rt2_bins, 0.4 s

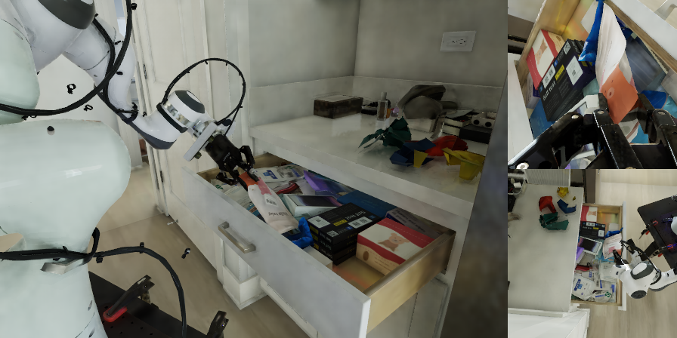R 564 27 -49, -14 -80 -59, -26 60 -75, 32. Camera -122 -368 316, 81 45 -38, 48 -88 -3

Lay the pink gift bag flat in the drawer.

0 129 130 116 111 112 120 255
